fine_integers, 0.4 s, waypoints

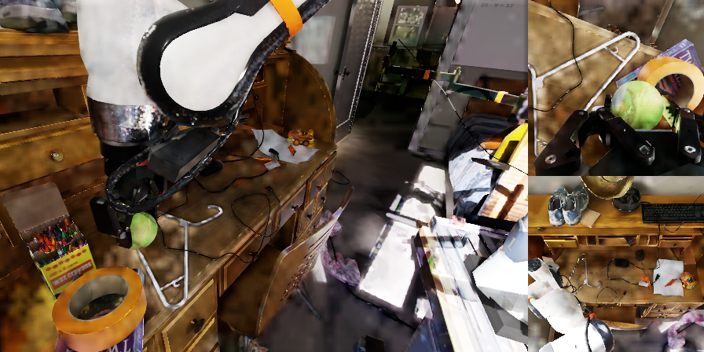R 654 203 146, 8 3 -100, -11 99 3, 61. Camera 369 458 445, 25 -84 -48, -94 -32 7
65371,20344,14630,-1660,30553,460,6130

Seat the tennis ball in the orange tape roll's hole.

66660,27239,13290,-1639,30618,151,2131
